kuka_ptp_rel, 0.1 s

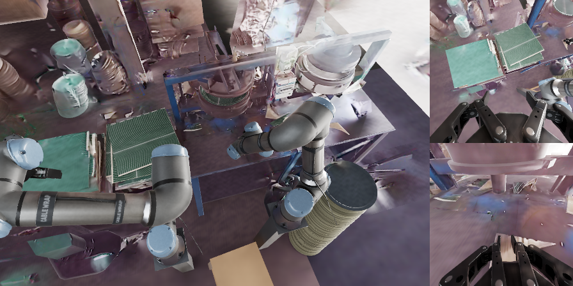R joints -60 -112 -125 -167 -74 195, 530 -248 -2, 74 10 -66, 13 -99 0, 28. L joints -6 -76 -77 -121 72 102, 247 608 515, 30 -10 -95, -30 -95 0, 88. Camera -231 138 1261, 52 -13 -85, -26 -97 0

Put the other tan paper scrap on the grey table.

R: PTP_REL {A1 0.82, A2 0.39, A3 -0.79, A4 0.24, A5 0.67, A6 0.67}
R: GRIP(27.6)
L: GRIP(87.5)
